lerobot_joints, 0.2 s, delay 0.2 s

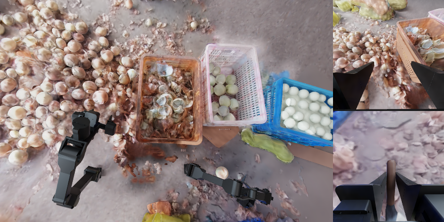R joints -110 121 86 -66 19 117, -171 -615 32, -25 27 -93, 71 71 1, 16. L joints -18 75 99 -64 0 0, 317 202 380, 73 -24 -64, -30 -95 1, 86. Camera 171 6 1181, 20 -14 -97, -2 -99 14
{"right_j1.pos": -109.8, "right_j2.pos": 121.1, "right_j3.pos": 86.3, "right_j4.pos": -65.6, "right_j5.pos": 19.4, "right_j6.pos": 116.9, "right_grip.pos": 19, "left_j1.pos": -17.9, "left_j2.pos": 74.7, "left_j3.pos": 99.3, "left_j4.pos": -64.5, "left_j5.pos": 0.1, "left_j6.pos": -0.5, "left_grip.pos": 100}

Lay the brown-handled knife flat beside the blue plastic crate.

{"right_j1.pos": -109.9, "right_j2.pos": 121.8, "right_j3.pos": 85.6, "right_j4.pos": -64.3, "right_j5.pos": 19.4, "right_j6.pos": 116.7, "right_grip.pos": 0, "left_j1.pos": -17.9, "left_j2.pos": 74.7, "left_j3.pos": 99.3, "left_j4.pos": -64.5, "left_j5.pos": 0.1, "left_j6.pos": -0.5, "left_grip.pos": 100}
